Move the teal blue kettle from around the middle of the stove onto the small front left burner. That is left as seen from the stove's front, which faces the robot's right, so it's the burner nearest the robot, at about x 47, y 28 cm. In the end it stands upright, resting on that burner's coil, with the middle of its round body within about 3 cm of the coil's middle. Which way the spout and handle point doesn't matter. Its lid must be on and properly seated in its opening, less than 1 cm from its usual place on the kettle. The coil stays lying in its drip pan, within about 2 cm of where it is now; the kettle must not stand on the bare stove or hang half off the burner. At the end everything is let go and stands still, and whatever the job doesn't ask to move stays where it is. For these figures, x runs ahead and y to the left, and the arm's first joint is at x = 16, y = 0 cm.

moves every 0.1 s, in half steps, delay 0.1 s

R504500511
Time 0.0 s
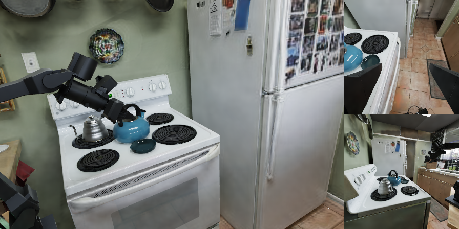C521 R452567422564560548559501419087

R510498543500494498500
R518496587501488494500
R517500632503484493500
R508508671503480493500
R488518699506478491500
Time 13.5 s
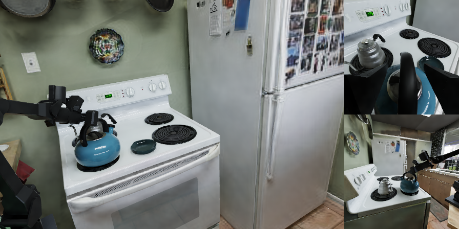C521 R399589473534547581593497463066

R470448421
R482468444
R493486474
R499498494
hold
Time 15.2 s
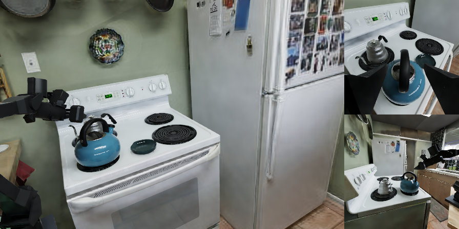C521 R394580459534547581593497463066

done
